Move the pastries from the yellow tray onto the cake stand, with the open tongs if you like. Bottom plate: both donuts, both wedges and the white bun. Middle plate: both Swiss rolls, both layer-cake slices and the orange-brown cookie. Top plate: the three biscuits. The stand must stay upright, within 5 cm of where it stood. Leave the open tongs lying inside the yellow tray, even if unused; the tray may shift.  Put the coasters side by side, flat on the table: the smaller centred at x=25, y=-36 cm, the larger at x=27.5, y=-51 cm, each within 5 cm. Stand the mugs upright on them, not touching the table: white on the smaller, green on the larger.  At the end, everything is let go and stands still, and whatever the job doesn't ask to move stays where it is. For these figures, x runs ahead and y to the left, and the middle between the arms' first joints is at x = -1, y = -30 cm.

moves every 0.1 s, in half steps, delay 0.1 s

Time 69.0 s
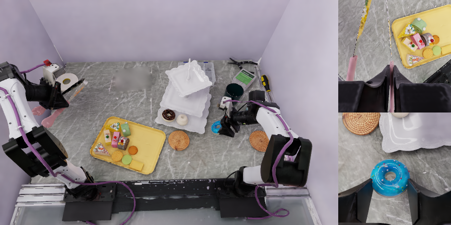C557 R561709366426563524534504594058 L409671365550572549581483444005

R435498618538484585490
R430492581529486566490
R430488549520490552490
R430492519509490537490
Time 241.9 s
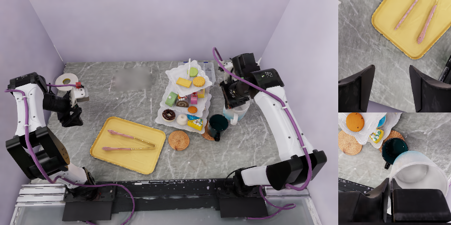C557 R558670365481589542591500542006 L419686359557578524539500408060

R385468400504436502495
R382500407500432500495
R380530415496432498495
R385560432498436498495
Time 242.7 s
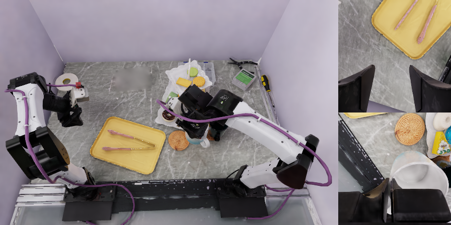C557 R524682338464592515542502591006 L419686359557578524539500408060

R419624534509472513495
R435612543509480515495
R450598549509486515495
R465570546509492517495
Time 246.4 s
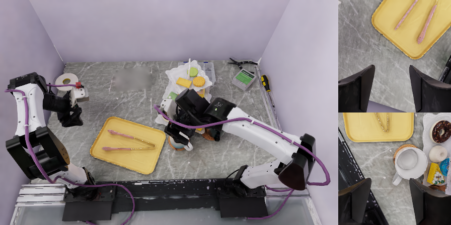C557 R516683342446582521535499594069 L419686359557578524539500408060

R553490494501538508500
R525508510500528500500
R505512514498518496500
R501512516500512496500
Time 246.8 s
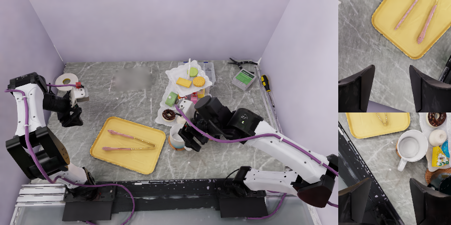C557 R524679337444577529547501588070 L419686359557578524539500408060

R499510514500510496500
R499508514502508496500
R497506514502506496500
R497502510
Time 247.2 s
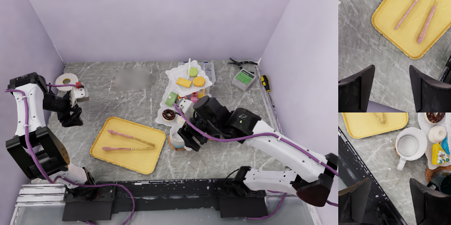C557 R524680338446579530550501586070 L419686359557578524539500408060

R497498508
R496494504
R496494504
R494494502
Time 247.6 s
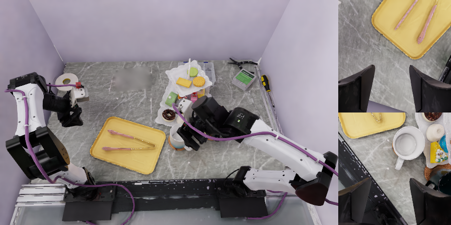C557 R525681339448580531552500586070 L419686359557578524539500408060

R496494502
R496494502
R498496500
R498496500
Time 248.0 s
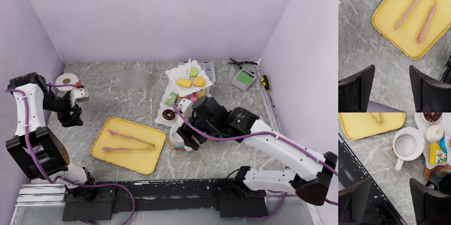C557 R524681339448579532552500586070 L418686359557578524539500408060

R498496500
hold
hold
hold
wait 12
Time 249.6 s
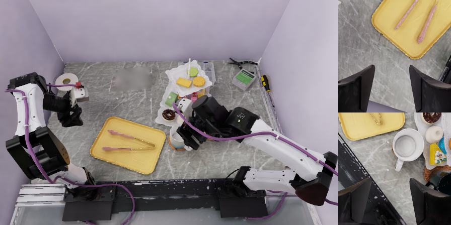C557 R524680339447579532552500586070 L419686359557578524539500408060

hold
hold
hold
hold
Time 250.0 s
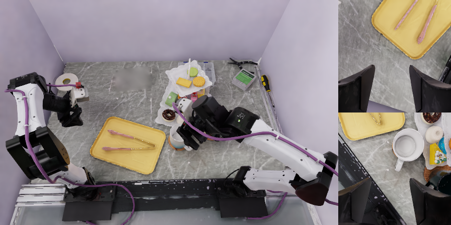C557 R524680339447579532552500586070 L418686359557578524539500408060

done
